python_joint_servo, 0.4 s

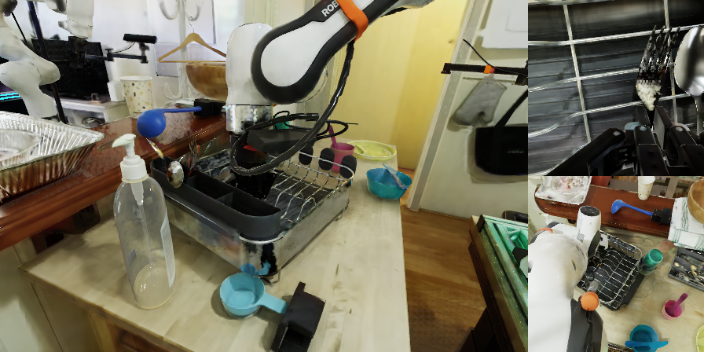R joints 8 29 7 -104 11 130 29, 604 200 61, -11 19 -98, 39 91 14, 9. Camera 391 614 380, 36 -82 -44, -91 -42 4
arm.servo_j([0.141, 0.515, 0.124, -1.820, 0.187, 2.276, 0.513])
arm.gripper.move(0.009)

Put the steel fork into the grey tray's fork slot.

arm.servo_j([0.118, 0.500, 0.140, -1.815, 0.252, 2.196, 0.486])
arm.gripper.move(0.000)
